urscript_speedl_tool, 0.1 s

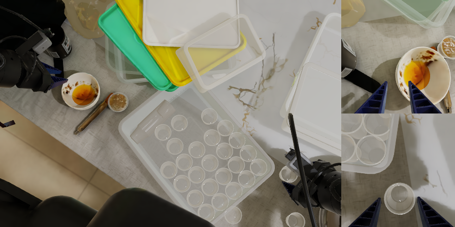R 310 1017 79, -35 88 31, 66 0 75, 53. L -290 990 340, 56 80 22, 61 -22 -76, 33. Camera 1065, 0 97 23, 100 0 0

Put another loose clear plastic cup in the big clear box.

speedl(in_tool([0.000, 0.002, 0.008, 0.00, 0.00, 0.00]), a=5) # right
rq_move(121) # right
speedl(in_tool([0.000, 0.000, 0.000, 0.00, 0.00, 0.00]), a=5) # left
rq_move(175) # left
